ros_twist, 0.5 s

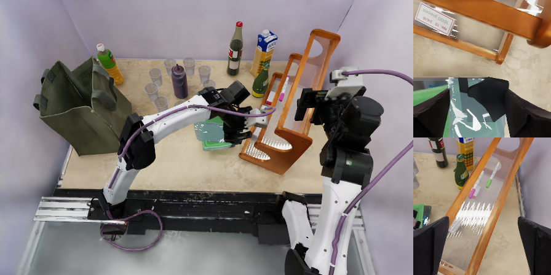R 254 -336 369, 97 -3 -24, 0 -100 9, 90. L 272 -142 127, -4 -57 -82, -100 7 -1, 67. Camera -144 -34 890, 46 1 -89, 2 -100 0

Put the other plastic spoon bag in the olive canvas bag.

right_twist: {linear: {x: 0.000, y: 0.000, z: 0.000}, angular: {x: 0.00, y: 0.00, z: 0.00}}
right_gripper: {position: 0.090}
left_twist: {linear: {x: 0.033, y: 0.072, z: 0.105}, angular: {x: -0.06, y: -0.11, z: 0.32}}
left_gripper: {position: 0.060}
